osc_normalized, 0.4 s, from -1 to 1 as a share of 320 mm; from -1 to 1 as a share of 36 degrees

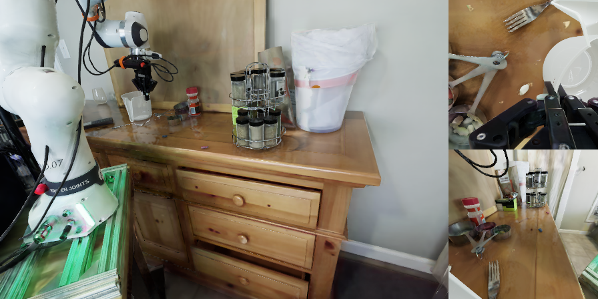R 211 544 107, -11 5 -99, -74 67 12, 5. Camera 227 -597 354, 26 85 -46, 94 -33 -9

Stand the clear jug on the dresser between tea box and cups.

[-0.001, 0.000, 0.001, 0.004, -0.006, -0.001, 1.00]
